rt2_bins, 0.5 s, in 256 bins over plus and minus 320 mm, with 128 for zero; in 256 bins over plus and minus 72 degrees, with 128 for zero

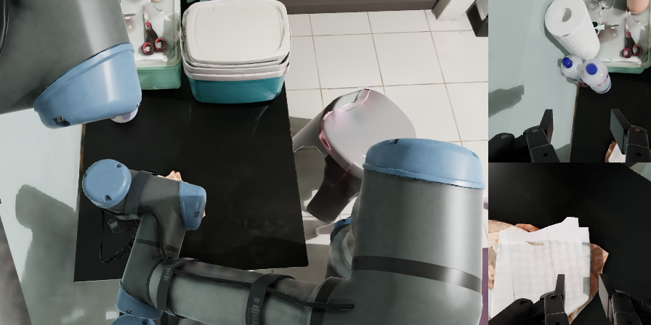R 263 207 73, 0 0 -100, -50 87 0, 33. L 450 225 554, 40 34 -85, 14 -94 -31, 56. Camera 78 14 972, 32 -5 -94, -7 -100 3

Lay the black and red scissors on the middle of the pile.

0 128 129 134 128 128 128 92 128 128 128 128 128 128 91
